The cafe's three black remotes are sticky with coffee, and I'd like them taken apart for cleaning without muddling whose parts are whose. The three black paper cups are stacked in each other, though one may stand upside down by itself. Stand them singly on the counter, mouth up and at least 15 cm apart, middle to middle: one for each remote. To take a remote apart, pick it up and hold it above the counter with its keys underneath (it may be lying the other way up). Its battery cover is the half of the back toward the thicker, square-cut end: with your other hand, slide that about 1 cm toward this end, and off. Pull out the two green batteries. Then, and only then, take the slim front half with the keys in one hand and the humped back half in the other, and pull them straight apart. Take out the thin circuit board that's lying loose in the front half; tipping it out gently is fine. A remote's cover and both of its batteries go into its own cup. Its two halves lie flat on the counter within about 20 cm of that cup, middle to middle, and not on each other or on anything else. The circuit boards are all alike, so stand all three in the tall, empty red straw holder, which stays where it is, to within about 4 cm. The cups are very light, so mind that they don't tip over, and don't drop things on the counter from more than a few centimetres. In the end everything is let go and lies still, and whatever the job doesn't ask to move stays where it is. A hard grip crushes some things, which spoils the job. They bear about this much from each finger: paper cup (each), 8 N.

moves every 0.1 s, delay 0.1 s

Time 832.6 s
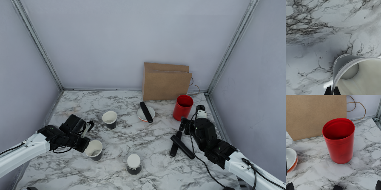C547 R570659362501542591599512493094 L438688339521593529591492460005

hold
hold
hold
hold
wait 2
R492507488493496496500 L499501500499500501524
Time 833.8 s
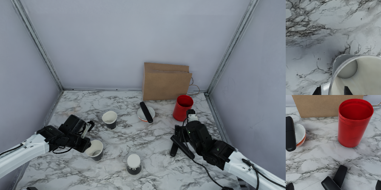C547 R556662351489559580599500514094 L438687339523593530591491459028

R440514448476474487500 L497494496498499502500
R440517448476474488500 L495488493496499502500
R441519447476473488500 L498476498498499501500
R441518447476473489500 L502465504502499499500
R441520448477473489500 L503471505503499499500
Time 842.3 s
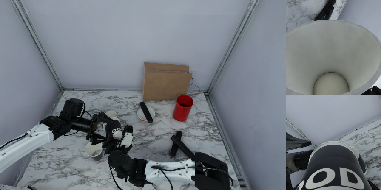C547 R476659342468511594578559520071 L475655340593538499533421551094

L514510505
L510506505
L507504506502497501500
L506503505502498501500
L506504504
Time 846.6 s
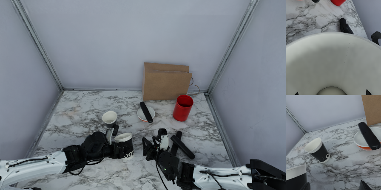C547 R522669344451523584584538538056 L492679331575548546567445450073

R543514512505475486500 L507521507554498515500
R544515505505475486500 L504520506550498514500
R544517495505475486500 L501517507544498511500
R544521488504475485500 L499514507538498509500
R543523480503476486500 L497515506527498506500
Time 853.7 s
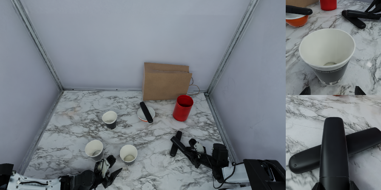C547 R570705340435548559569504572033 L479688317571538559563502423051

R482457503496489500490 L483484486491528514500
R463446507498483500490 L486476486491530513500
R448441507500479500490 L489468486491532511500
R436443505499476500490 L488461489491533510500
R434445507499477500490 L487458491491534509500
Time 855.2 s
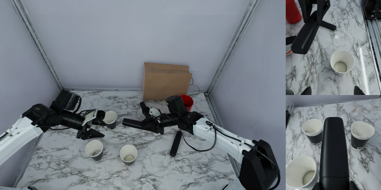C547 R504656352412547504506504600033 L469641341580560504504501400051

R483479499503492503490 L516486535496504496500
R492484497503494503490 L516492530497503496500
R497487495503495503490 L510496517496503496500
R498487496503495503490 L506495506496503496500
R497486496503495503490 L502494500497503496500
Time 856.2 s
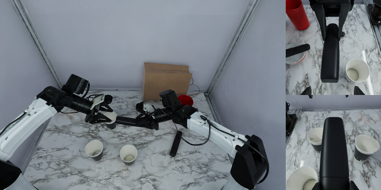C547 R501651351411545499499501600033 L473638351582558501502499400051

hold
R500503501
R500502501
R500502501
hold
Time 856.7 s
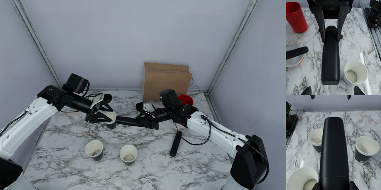C547 R501651351411545498499501600033 L474638350583556500501498400051

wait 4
L507499505502500496500
L513496509504500490500
L519499509504500486500
L523500507504500483500
L521496502504500484500
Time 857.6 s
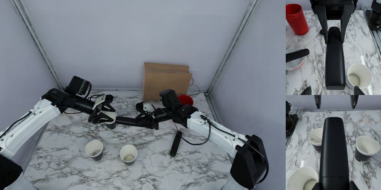C547 R501651351411545498499501600033 L476644353586551500502497400051

L519490499505500485500
L517485496505501488500
L515486494504501490500
L514491493503501493500
L513497492501501496500
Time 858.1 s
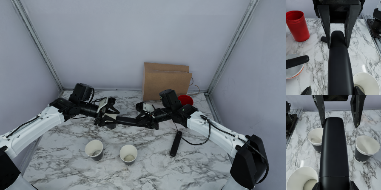C547 R501652351411545498499501600033 L480647354591542501503497400051

L511494492501501497500
L508491494502501497500
L505491495502500498500
L504492496
L504492495
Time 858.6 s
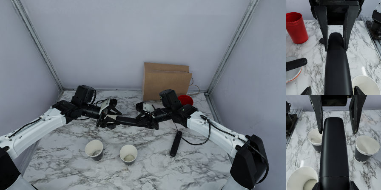C547 R501652351411545498499501600033 L482648353591541500502497400051

L504492495
L503492496
L501493497
L500495499
L500498501
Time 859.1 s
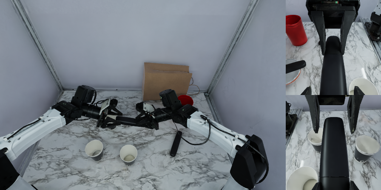C547 R501652351411545499499501600033 L483645351592540500501498400051

hold
L500503501
L500503501
L500503501
L500503501
L500502501
L500502501
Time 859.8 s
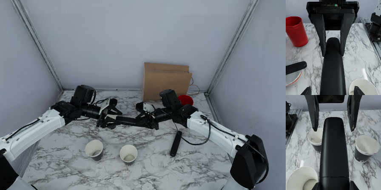C547 R501652351411545499499501600033 L483645352592540501502498400051

hold
hold
L500501500500501500460
L500501500500501500460
L500501500500501500464
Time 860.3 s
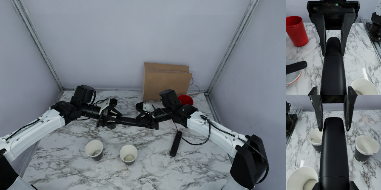C547 R501652351411545499499501600033 L483645352592540501502498400032

L500501500500501500469
L500501500500501500469
L500501500499501500470
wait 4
L494502497
L488502495497502501490
L481495492495502502490
L475487489494503502490
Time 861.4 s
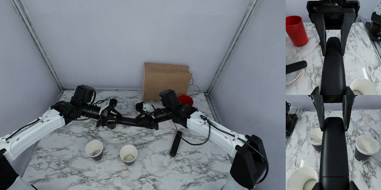C547 R500652351411546499499502600033 L482646351591541500501498400032

R503499502 L468474497495502502490
R505500501 L463464505495501502490
R507504501 L456481527494495507490
R504502499 L456507543494491514490
R501500497 L459540547489483528490
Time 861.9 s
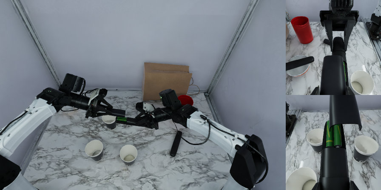C547 R501652352411546500500501600033 L469636361588547504506496400032

R498499496 L458558548486475539490
R498498497 L461559542487471545490
R498498497 L461553537489470547490
R498498497 L468552533491469545490
R498498497 L476556529491470544490
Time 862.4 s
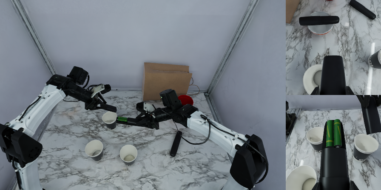C547 R501652352411546499500502600033 L459653377558580515534493406032

R498498497 L487566519491477538490
R498498498 L494571515492483532490
R499498499 L494569508492489526490
L494561506494492521490
L494545506496494516490
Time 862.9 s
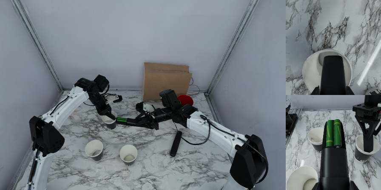C547 R501652351411546498499502600033 L460681381524597507547495412032

L495532505498495513490
L497522505500496509490
L498516505501496508490
L497508504502496506490
L497504505502496505490
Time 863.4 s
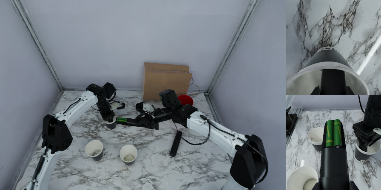C547 R501652351411546498499502600033 L460692381514599503548495413032

L497500505502496504490
L497499505503497503490
L496499503502497503490
L495499502502497503490
L496499501502497503490
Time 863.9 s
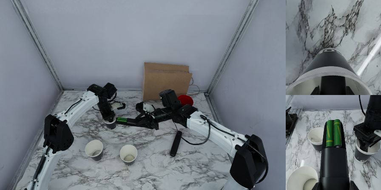C547 R501652351411546498499502600033 L460692382513599504550497413032

L497499501501498502490
hold
L500498500
L500498500
L501498500
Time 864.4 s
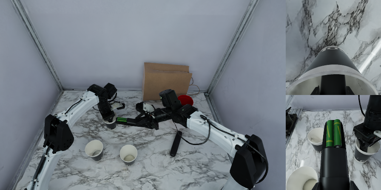C547 R501652351411545498499501600033 L459693382511599505551499414032

L501498500
L501498500
L501498500
L501498500
L501498500
L501498500500500500514
L501498500500500500508
L501498500500500500508
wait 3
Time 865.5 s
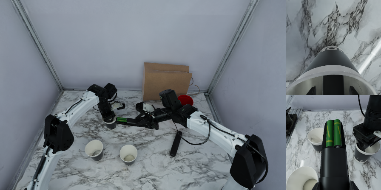C547 R501652351411545498499501600033 L460692382511599505551499414040

hold
L500486497501501495500
L501471494502502490500
L502446489503507483500
L504421485506512476500
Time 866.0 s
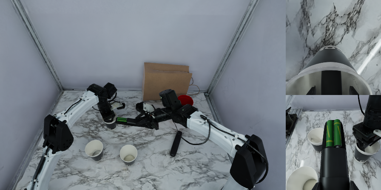C547 R501652351411545498499501600033 L461686380517598505549496413040

L508405480508517471490
L510402474509520469490
L519407467510523468493
L526414461510525468500
L532423455510525468500
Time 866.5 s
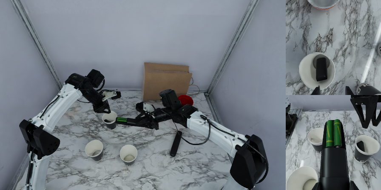C547 R501652351411545498499501600033 L466653371550586509528494404030

L535429450511525469500
L534447450510522473500
L534461453509520477500
L527479464506515483500
L519492475503511488500
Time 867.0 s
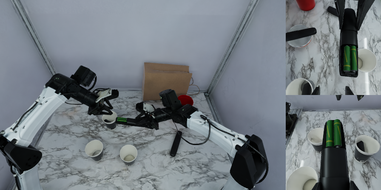C547 R501652351411545498499501600033 L475638354570571502507496400030

L511498489502507491500
L507497496502505493500
L506494499503504494500
L505492498504504494500
L505492498503504494500
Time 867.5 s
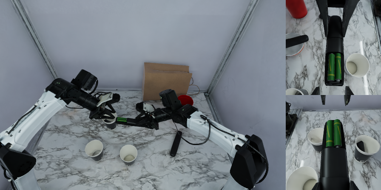C547 R501652351411545498499501600033 L476640352571570500505495400030

L505493498503504494500
L504493498503503495500
L502495498502502497500
L500496499
hold
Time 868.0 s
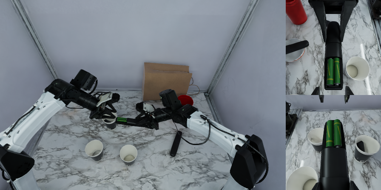C547 R501652351411545498499501600033 L477637352575566500501498400030

hold
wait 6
L513504503501499499500
L527506506502498498500
L530513506502499498500
L527522504
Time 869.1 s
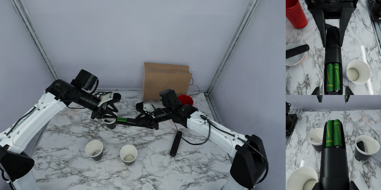C547 R501652351411545498499501600033 L483637350577564499498501400030

L515527507499498501500
L506526508498497502500
L502517508499497502500
L500514506499497502500
L500511505499497502500
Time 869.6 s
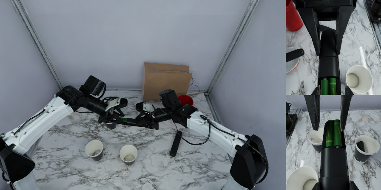C547 R501652351411545498499501600033 L486643350577564497498499400030

L500510505499497502500
L500507505500497502500
L499506505500497502500
L499506505500497502500
L499506505500497502500
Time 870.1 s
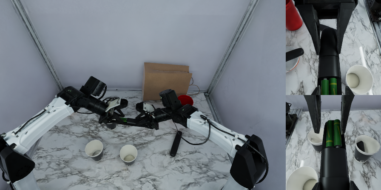C547 R501652351411545498499501600033 L486645350577564497498498400030

L499506504500497502500
L499504503
L499502503
hold
hold
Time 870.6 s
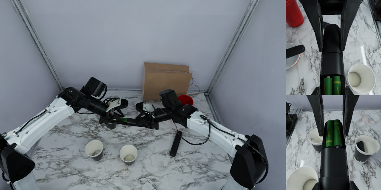C547 R501652351411545498499501600033 L485646351575566499501498400030

hold
L501499499500500499482
L501499500500500499482
L500499500500500499488
L500499500500500499489
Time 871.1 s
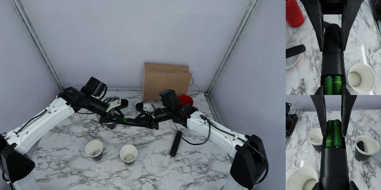C547 R501652351411545498499501600033 L485646352575566500501498400024

L501499499500500499489
L501499499500501499489
hold
hold
hold
L501499499
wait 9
L501499499500500500514
L501499499500500500506
hold
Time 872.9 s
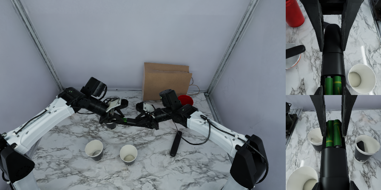C547 R501652351411545498499502600033 L486646352576565499501498400033

hold
L498501500
L498501500
L498501500
L498500500
L499498500
L499498500
L499498500
L499498501
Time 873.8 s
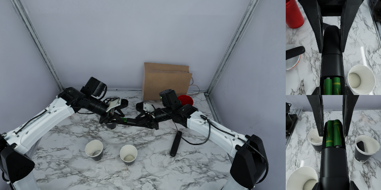C547 R501652351411545498499502600033 L486646351576565499501498400030

L499498501
L499498501
L499498501
L500498501
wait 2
L500502501
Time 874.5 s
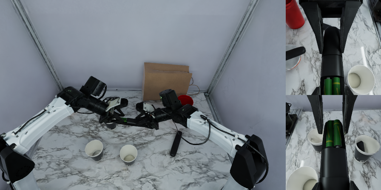C547 R501652351411545498499502600033 L486645351576565500501499400030

L500502501
hold
hold
L501501500500500500483
L501501500499500500483
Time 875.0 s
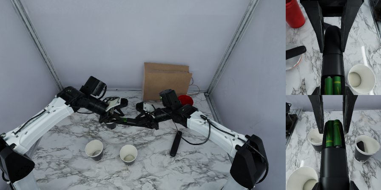C547 R501652351411545498499502600033 L485645352576565500501499400024

L501501500499500500489
L501502500499500500495
L501502500499501500495
L500504500
L500504499
